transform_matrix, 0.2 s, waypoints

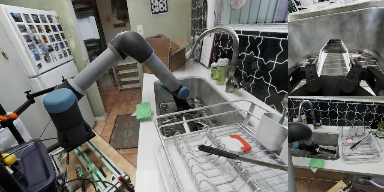R 531 -291 -92, -62 -73 -30, -72 67 -15, 57. Camera -88 -652 435, 58 69 -44, 71 -69 -14
matrix: -0.314 -0.722 -0.616 0.531 -0.124 0.675 -0.727 -0.291 0.941 -0.152 -0.301 -0.092; gripper: 0.057

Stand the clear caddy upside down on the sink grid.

matrix: -0.162 -0.756 -0.634 0.525 -0.193 0.654 -0.732 -0.286 0.968 0.003 -0.252 -0.107; gripper: 0.018
